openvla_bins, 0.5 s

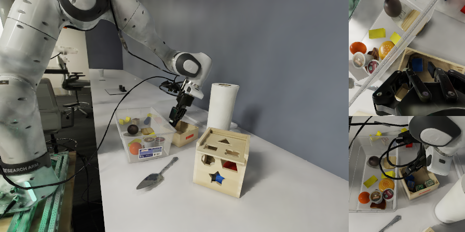R -10 43 814, -43 88 19, 38 -2 93, 41. Camera 374, 5 -94 -33

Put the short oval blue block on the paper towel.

128 134 130 129 129 126 120
